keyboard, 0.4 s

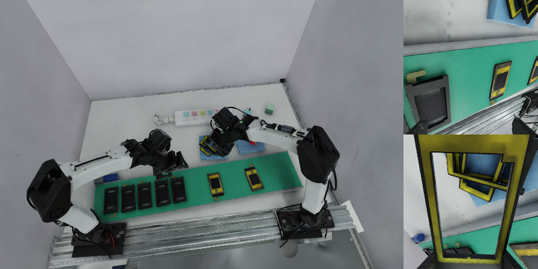R 19 844 478, -50 86 10, 73 49 -47, 57. L -120 840 379, 50 86 7, 84 -50 21, 82. Camera 967, -2 84 55, 100 3 0

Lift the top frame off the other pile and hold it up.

R> d2 r20 s12 i5 q5 j14 x16 L> d7 r21 w31 i2 e1 l16
